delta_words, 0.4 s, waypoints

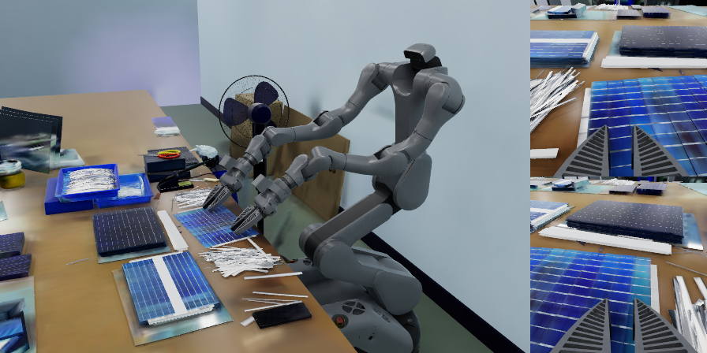R -222 800 1840, -61 59 -53, -65 1 76, 30. L -103 800 1641, -74 58 -34, -41 0 91, 30. Base. Camera 820, 0 34 94, 100 0 0

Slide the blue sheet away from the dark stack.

R right 9 down 2 tipleft 1 open 1 L right 10 down 8 away 4 tipaway 0 open 1 B500500500
